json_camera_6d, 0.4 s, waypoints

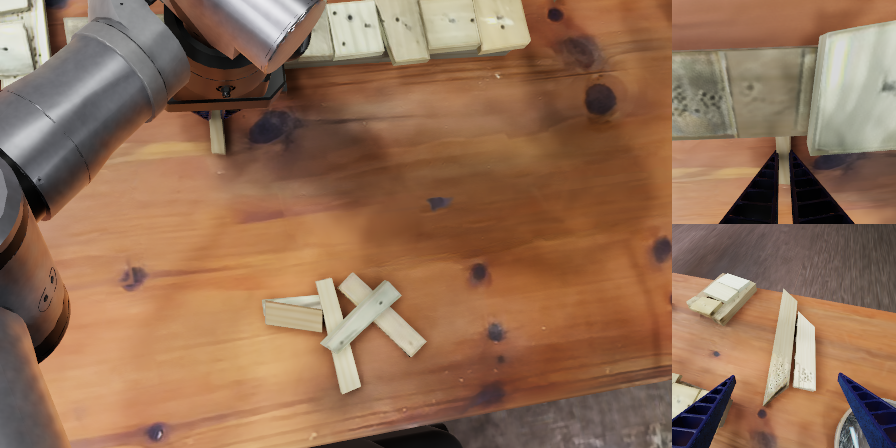R 309 -305 771, -42 -63 65, 90 -39 20, 103. L -121 -113 848, -17 15 97, 98 -8 18, 12. Camera 844, 16 -15 -98
{"right": {"position": [0.309, -0.305, 0.771], "rotation": [-0.127, -0.669, -0.732, 0.897, -0.393, 0.204], "gripper": 0.103}, "left": {"position": [-0.121, -0.113, 0.848], "rotation": [-0.101, -0.986, 0.132, 0.981, -0.076, 0.180], "gripper": 0.012}}

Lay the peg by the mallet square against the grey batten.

{"right": {"position": [0.309, -0.305, 0.771], "rotation": [-0.127, -0.669, -0.732, 0.897, -0.393, 0.204], "gripper": 0.103}, "left": {"position": [-0.120, -0.115, 0.850], "rotation": [-0.105, -0.986, 0.133, 0.981, -0.081, 0.177], "gripper": 0.000}}
